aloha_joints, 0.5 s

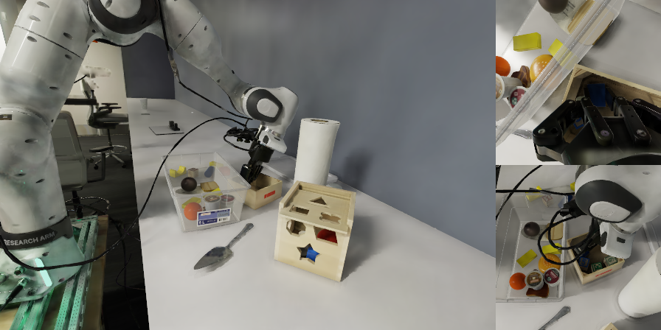R joints 14 26 -13 -104 11 106 49, 532 43 28, -39 6 -92, 74 62 -27, 31. Camera 205 -629 374, 43 84 -33, 90 -44 5
[0.249, 0.448, -0.232, -1.821, 0.185, 1.857, 0.859, 0.36]

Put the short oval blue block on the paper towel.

[0.272, 0.394, -0.234, -1.751, 0.170, 1.738, 0.905, 0.00]
